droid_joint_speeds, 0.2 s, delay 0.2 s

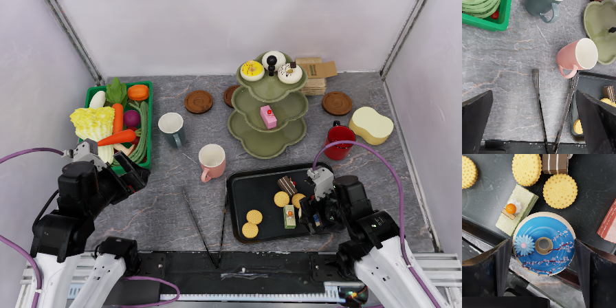R joints 21 27 20 -42 -13 -6, 141 -212 74, 51 45 -73, 56 -82 -11, 68. L joints -9 26 47 -55 -3 -34, 176 267 230, 83 -8 -55, 22 -87 45, 92. Camera -167 -26 940, 50 5 -86, 2 -100 -5

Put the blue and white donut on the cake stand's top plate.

[-0.02, -0.03, -0.03, 0.00, -0.01, -0.01, 0.45, 0.00, 0.00, 0.00, 0.00, 0.00, 0.00, 0.01]
